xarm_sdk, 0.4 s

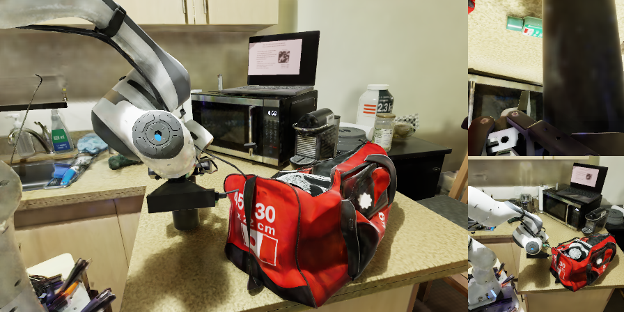R 410 63 152, 49 69 -54, -82 57 -1, 88. Camera 89 -506 427, 62 70 -34, 74 -67 -3
arm.set_servo_cartesian([410.2, 63.0, 152.0, -179.0, 57.4, -124.1])
arm.set_gripper_position(850)

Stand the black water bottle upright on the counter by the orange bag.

arm.set_servo_cartesian([372.8, 22.2, 170.9, -179.8, 56.6, -124.8])
